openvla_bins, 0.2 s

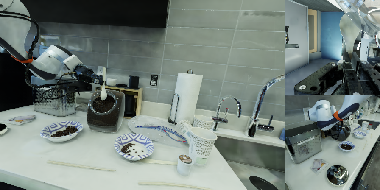R -180 -56 509, 81 35 -48, 54 -9 84, 10. Camera 301, 11 -98 -18

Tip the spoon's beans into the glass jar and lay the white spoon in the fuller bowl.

128 128 128 128 128 128 0
